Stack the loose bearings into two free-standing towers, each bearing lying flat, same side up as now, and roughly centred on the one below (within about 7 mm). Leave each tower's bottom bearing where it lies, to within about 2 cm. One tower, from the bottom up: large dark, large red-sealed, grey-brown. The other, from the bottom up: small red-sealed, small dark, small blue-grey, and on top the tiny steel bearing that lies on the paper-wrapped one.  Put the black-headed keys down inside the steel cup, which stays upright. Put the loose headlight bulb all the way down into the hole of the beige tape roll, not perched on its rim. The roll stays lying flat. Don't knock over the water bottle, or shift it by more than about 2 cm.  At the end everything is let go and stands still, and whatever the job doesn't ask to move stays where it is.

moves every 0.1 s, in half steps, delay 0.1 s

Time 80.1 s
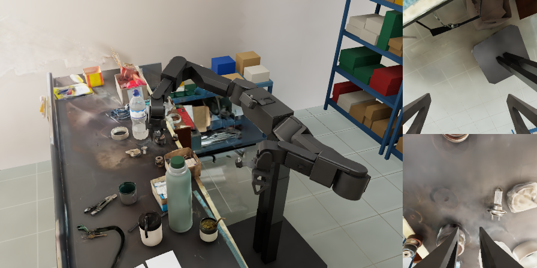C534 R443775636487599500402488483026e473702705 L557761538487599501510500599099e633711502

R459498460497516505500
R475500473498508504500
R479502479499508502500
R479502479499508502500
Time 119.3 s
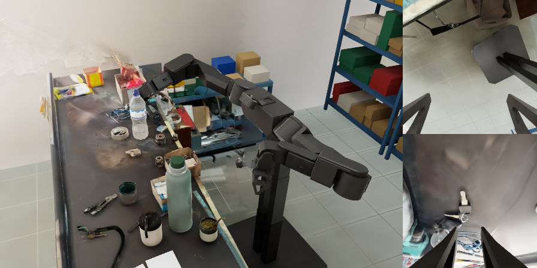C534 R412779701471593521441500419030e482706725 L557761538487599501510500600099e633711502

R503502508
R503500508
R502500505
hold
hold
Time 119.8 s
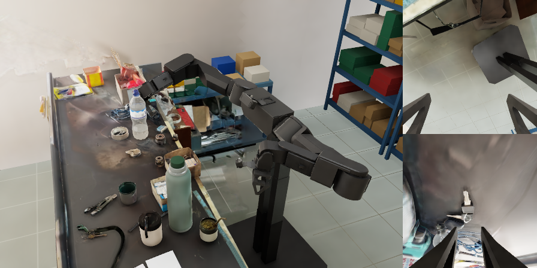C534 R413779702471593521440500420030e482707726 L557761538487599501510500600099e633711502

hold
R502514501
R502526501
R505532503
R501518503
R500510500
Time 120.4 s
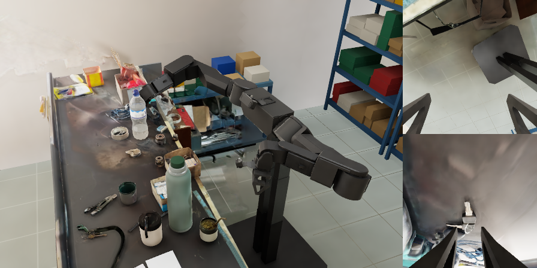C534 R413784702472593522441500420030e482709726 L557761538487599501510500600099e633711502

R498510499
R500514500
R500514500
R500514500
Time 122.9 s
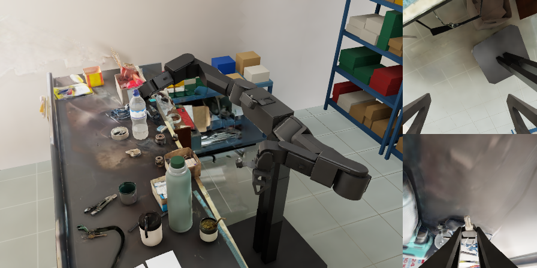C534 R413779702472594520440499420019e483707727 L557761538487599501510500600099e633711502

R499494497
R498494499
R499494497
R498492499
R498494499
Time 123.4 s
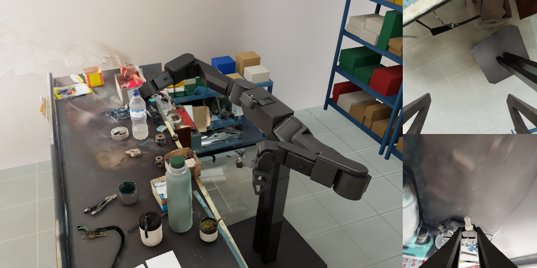C534 R414779702472594521440500420019e483707727 L557761538487599501510500600099e633711502

R498496499
hold
hold
R516484494491496500490
R529468490479492501490
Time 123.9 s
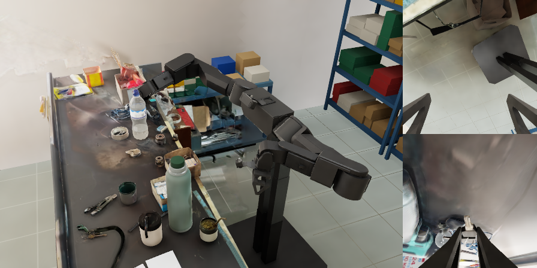C534 R414779702471593521440500420019e483707727 L557761538487599501510500600099e633711502

R544450492470490503490
R553448497465490503490
R554444490464486505490
R554442489466486506490
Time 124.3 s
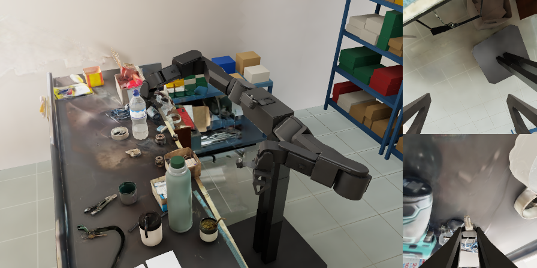C534 R422770699470595498447482417019e494706738 L558761538487599501509500600099e634711502

R555442478465490508490
R555440469463490508490
R551448456465494508490
R542456449468502507490
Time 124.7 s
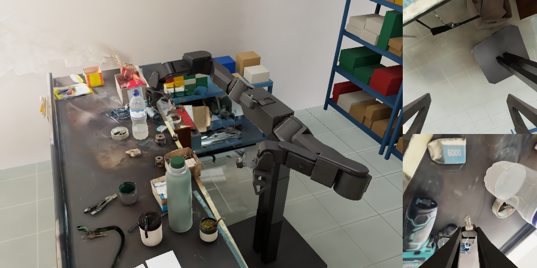C534 R433759694468591472453460421019e506711749 L558761538487599501509500600099e634711502

R533464454477502507490
R523476449483508503490
R520492441485514499490
R514498435489514499490
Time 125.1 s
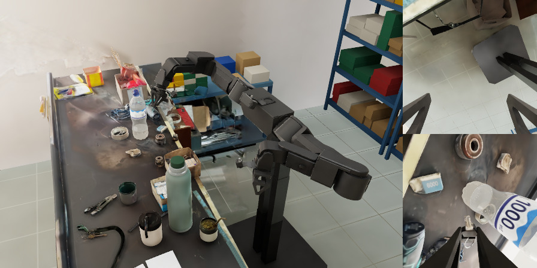C534 R440753684465584459451446432019e510714752 L558761538487599501510500600099e634711502

R510498456493506497490
R501504456496508498490
R499508442495518497490
R501516429499518493490
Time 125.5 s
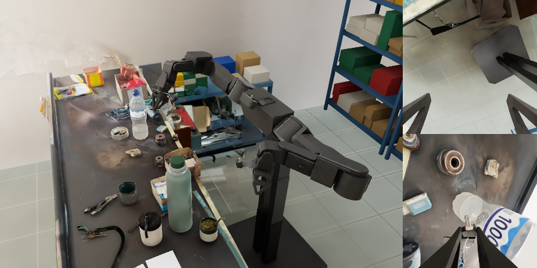C534 R442753674461581456444441441019e507712750 L558761538487599501510500600099e634711502

R505516453499508493490
R500520458501508494490e467498475
R500518445495520493490e461498470
R501518425495516493490
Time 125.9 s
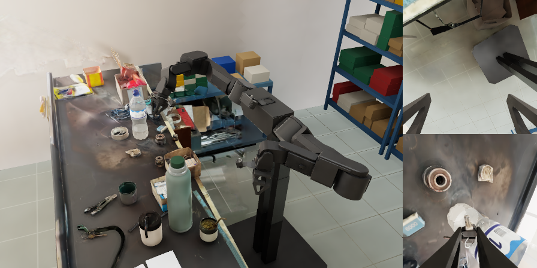C534 R441755661458581460435442451019e499709744 L558761538487599501510500600099e634711502

R507508448498506495490
R505518453501508494490
R498518444495518491490
R501520425498514490490
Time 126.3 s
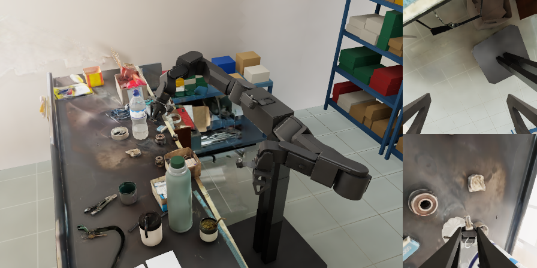C534 R440754650455580461428441462019e493707737 L558761538487599501510500600099e634711502

R507518450500506491490
R500516453499508493490
R492514447496520489490
R494518426499516488490
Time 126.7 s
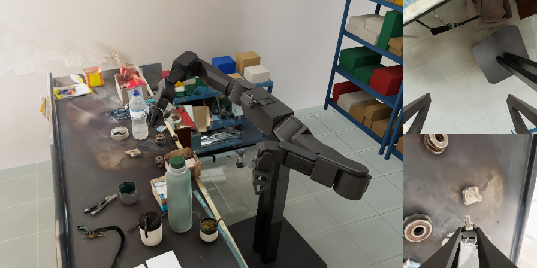C534 R440756638455581463423444471019e485704728 L557761538487599501510500600099e634711502

R495514451501508494490e466508455
R490514457499512493490e469512458
R481506447494520490490
R481502424495518491490
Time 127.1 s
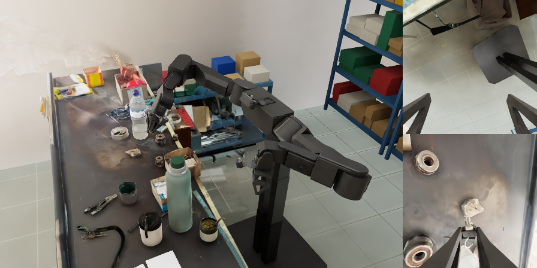C534 R438758627456583467417448480019e478704718 L557761538487599501510500600099e634711502

R490502446496510494490
R487506454496512494490
R479506448494520490490
R482506422495518491490
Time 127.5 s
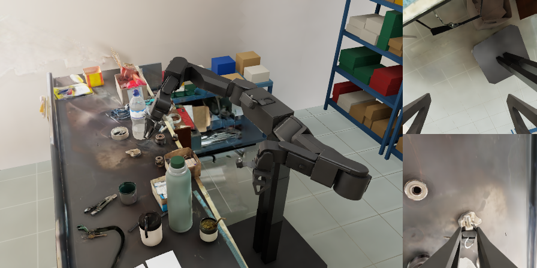C534 R436758616455584469414451490019e473703707 L558761538487599501510500600099e634711502

R490506446498510495490
R488504452496512494490e481516453
R479504448494522490490e480520446
R484508423494520488490
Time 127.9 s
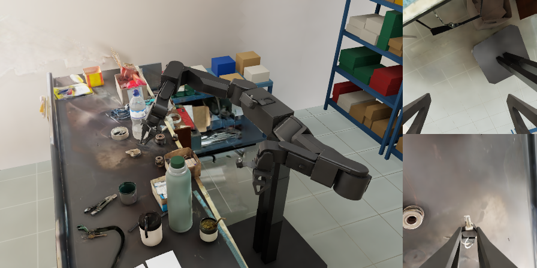C534 R433758605455585472412453501019e469704695 L558761538487599501510500600099e634711502

R493506446496510494490
R486502451496512494490
R476506448495522491490
R479508423494522490490
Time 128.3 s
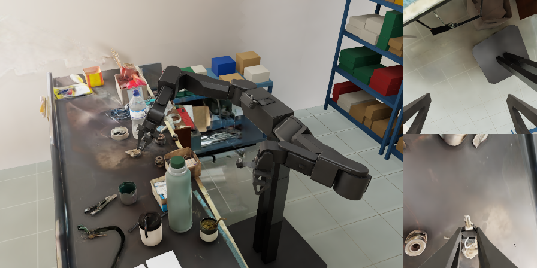C534 R431758594456586474410457511019e466705683 L558761538487599501510500600099e634711502

R493508446496510494490
R486508455496514494490
R476506448495522493490
R480508426494522490490
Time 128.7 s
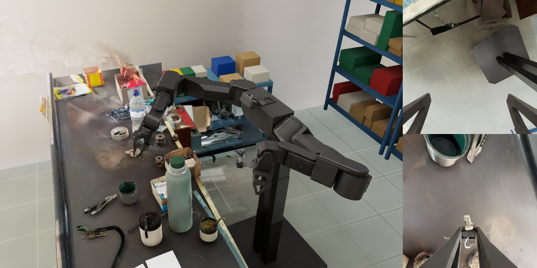C534 R429758584456586476411460520019e466706672 L558761538487599501509500600099e634711502

R496508445495512491490
R487506454496516494490
R475508450495524491490
R480510428494522490490
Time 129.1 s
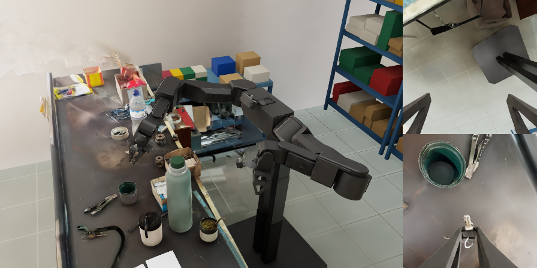C534 R426758571456587479413464533019e467707657 L558761538487599501510500600099e634711502

R492510447496514494490
R485508457496516494490
R477508460495520493490
R481510453495520491490
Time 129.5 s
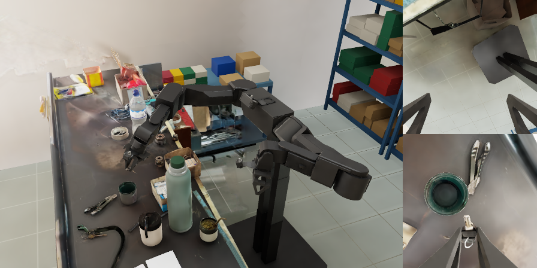C534 R424758559456588481416467542019e470708643 L558761538487599501510500600099e634711502

R494512462497512492490
R490512475498512495490
R487512480498512495490
R488514483496510494490
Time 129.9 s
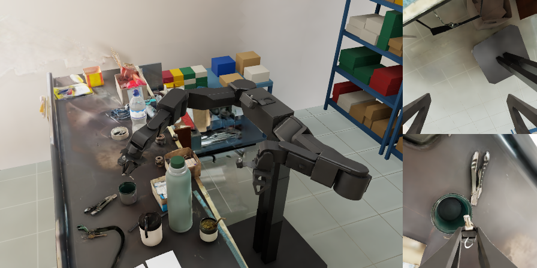C534 R422758552456588483419469549019e475709632 L558761538487599501509500600099e634711502

R499514479496508494490
R498514486498506495490e518502469
R495514488498506495490
R489512499
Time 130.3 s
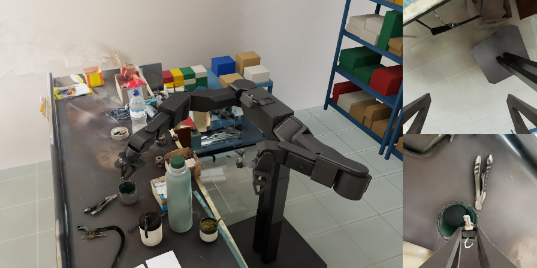C534 R422760548458589482420473553019e478710626 L558761538487599501510500600099e634711502

R493514501
R496518505
R497518505
R497518505
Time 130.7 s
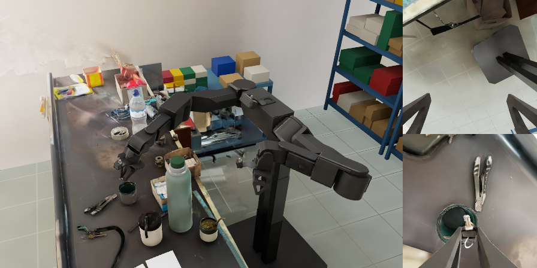C534 R421760547458589482420472554019e479710624 L558761538487599501510500600099e634711502

R497516505
R497514505
R497514505
R497514505
R498512504
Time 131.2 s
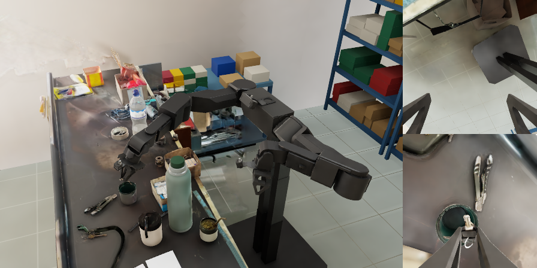C534 R421761547458589483420473554019e479711624 L558761538487599501510500600099e634711502

R499504502
hold
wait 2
R495516506
R491534509
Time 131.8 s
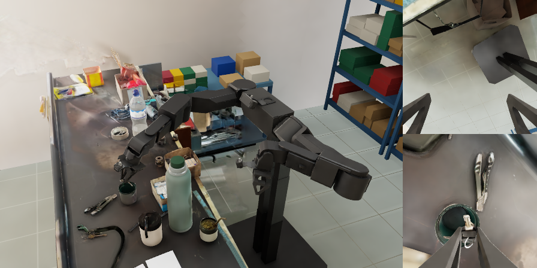C534 R421762547458589483420473554019e479712624 L558761538487599501510500600099e634711502

R495548511
R498546508
R501534503
R502524501
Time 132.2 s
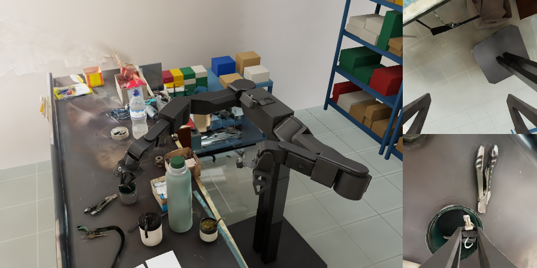C534 R420770548458589483421473554019e478716624 L558761538487599501510500600099e634711502

R502514501
R502514501
R500514500
R502518501
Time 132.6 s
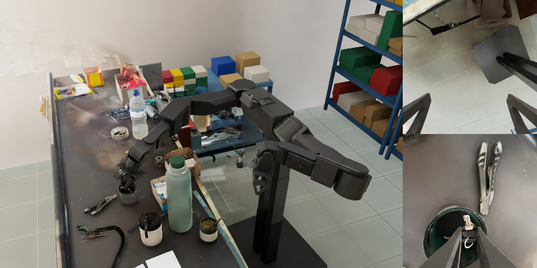C534 R420773548458589483421473554019e478717624 L558761538487599501510500600099e634711502

R502518501
R502516501
R500510500
R502506501
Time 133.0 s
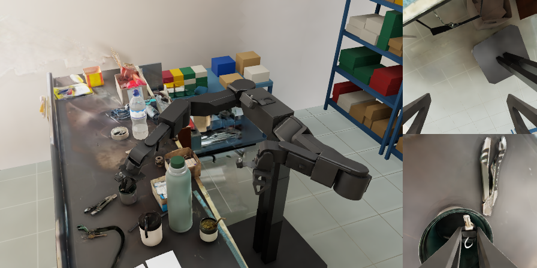C534 R420776548458589483420473554019e477719624 L558761538487599501510500600099e634711502

hold
hold
hold
R500500500500500500514
R500500500500500500506
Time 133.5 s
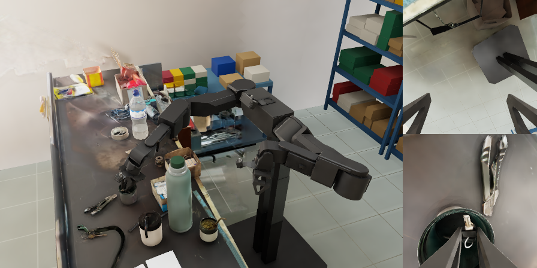C534 R420777548458589483420473554020e477720624 L558761538487599501510500600099e634711502

hold
hold
hold
hold
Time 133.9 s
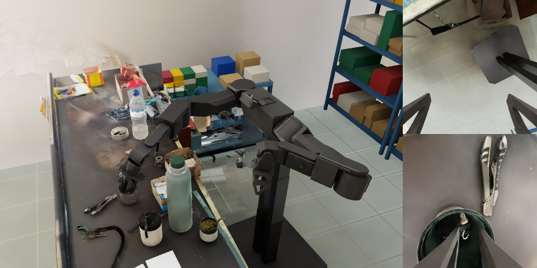C534 R420777548458589483421472554025e477719624 L558761538487599501510500600099e634711502

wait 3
R500462500
R500426500
R508414511
R515416520496500505500
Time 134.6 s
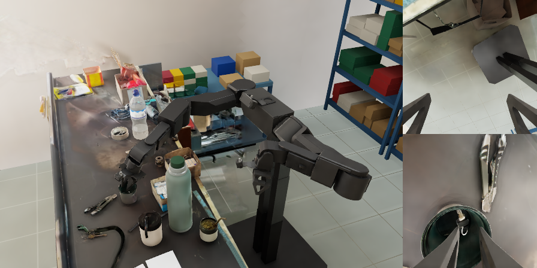C534 R421773549458590486421472554025e477717626 L558761538487599501509500600099e634711502

R533442538
R542454538
R543456525496492498500
R536456518496494500500
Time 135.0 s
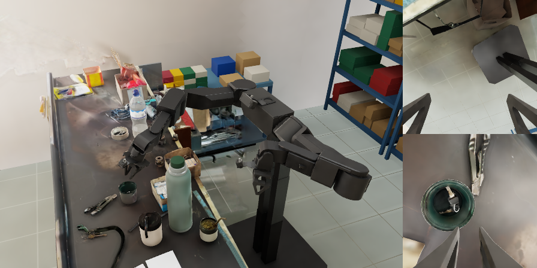C534 R425765558458590486422472555025e472711637 L558761538487599501509500600099e634711502

R528460516
R522464515
R516464512
R513468506
